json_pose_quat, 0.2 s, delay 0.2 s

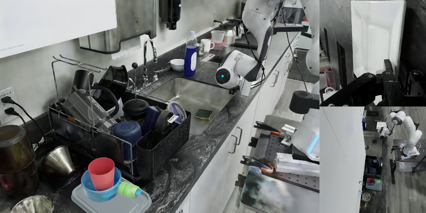R 369 -491 167, -8 -89 -46, 5 45 -89, 12. Camera 159 918 776, 39 -78 -49, -89 -45 1
{"arm": {"position": [0.369, -0.491, 0.167], "rotation": [0.020, -0.040, -0.852, 0.521], "gripper": 0.012}}

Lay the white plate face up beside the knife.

{"arm": {"position": [0.369, -0.485, 0.169], "rotation": [0.020, -0.041, -0.853, 0.520]}}
